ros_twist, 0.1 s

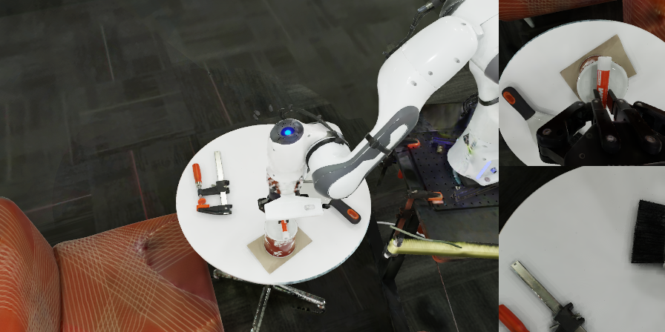R 605 164 130, -3 -2 -100, 100 -1 -3, 16. Camera 758 829 1173, -6 -63 -77, -99 10 -1

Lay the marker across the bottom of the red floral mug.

twist: {linear: {x: 0.003, y: 0.001, z: -0.030}, angular: {x: 0.02, y: -0.05, z: 0.02}}
gripper: {position: 0.000}
